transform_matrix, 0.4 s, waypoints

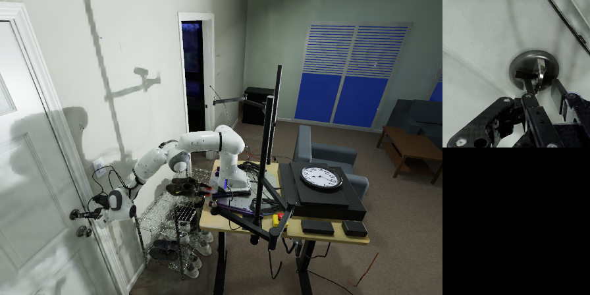R 829 345 3, 98 2 -22, -14 -70 -70, 25. Camera -85 1192 1012, 9 -86 -50, -99 -11 1
matrix: 0.170 -0.141 0.975 0.829 -0.712 -0.702 0.023 0.345 0.682 -0.698 -0.219 0.003; gripper: 0.025

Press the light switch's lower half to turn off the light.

matrix: 0.132 -0.130 0.983 0.769 -0.600 -0.800 -0.025 0.319 0.789 -0.586 -0.183 0.034
